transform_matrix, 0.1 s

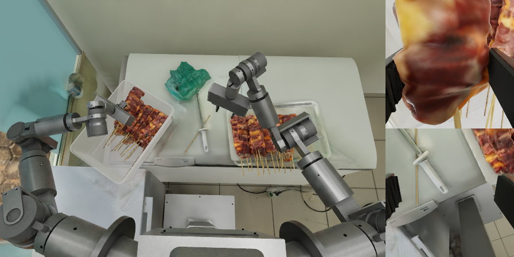R 489 -87 317, 0 0 -100, -44 -90 0, 66. L 505 377 236, 28 -6 -96, -52 -85 -9, 51. Camera 72 42 1310, 32 1 -95, 2 -100 0
right matrix: 0.898 -0.439 0.000 0.489 -0.439 -0.898 0.003 -0.087 -0.001 -0.003 -1.000 0.317; gripper: 0.066
left matrix: 0.810 -0.517 0.276 0.505 -0.522 -0.851 -0.063 0.377 0.268 -0.093 -0.959 0.236; gripper: 0.051

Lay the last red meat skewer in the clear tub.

right matrix: 0.898 -0.440 0.000 0.489 -0.440 -0.898 0.003 -0.087 -0.002 -0.003 -1.000 0.317; gripper: 0.065
left matrix: 0.811 -0.510 0.287 0.508 -0.518 -0.854 -0.054 0.379 0.272 -0.105 -0.956 0.227; gripper: 0.044
